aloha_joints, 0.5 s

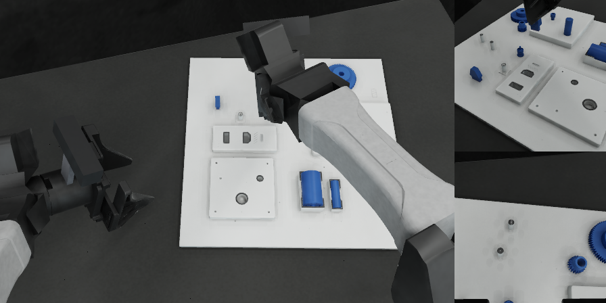R joints 12 129 112 -37 23 16, 541 -190 91, 62 -27 -74, -25 -96 14, 10. L joints -6 120 87 -18 58 45, 471 76 90, 25 -88 -41, -96 -28 1, 73. Camera 169 6 763, 42 -11 -90, -27 -96 -1
[-0.105, 2.091, 1.513, -0.305, 1.010, 0.794, 0.99, 0.212, 2.246, 1.955, -0.646, 0.403, 0.278, 0.13]

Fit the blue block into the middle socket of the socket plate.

[-0.105, 2.091, 1.513, -0.305, 1.010, 0.794, 0.99, 0.326, 2.386, 2.170, -0.846, 0.491, 0.408, 0.00]
